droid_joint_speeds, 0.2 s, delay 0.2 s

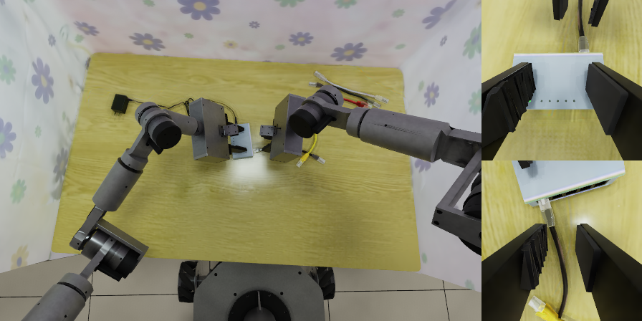R joints 27 103 -62 -42 -9 -41 142, 469 -16 42, 1 26 -97, 99 -15 -3, 28. L joints 23 93 -79 -67 -41 82 41, 480 68 42, 6 -60 -80, -99 -10 0, 50. Camera 253 73 794, 22 -1 -98, -2 -100 1

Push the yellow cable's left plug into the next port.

[0.06, -0.02, -0.31, -0.15, 0.44, 0.19, 0.12, 0.61, 0.00, 0.00, 0.00, 0.00, 0.00, 0.00, 0.00, 0.33]
